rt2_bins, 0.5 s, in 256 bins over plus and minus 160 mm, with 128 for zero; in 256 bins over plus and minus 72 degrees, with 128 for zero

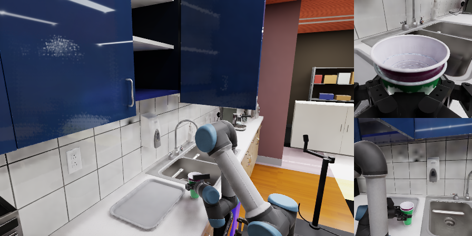R 467 -141 83, 59 -73 -34, -77 -63 0, 78. Camera 44 898 746, 45 -86 -22, -88 -47 0

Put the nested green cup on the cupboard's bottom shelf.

0 132 150 187 128 128 129 20
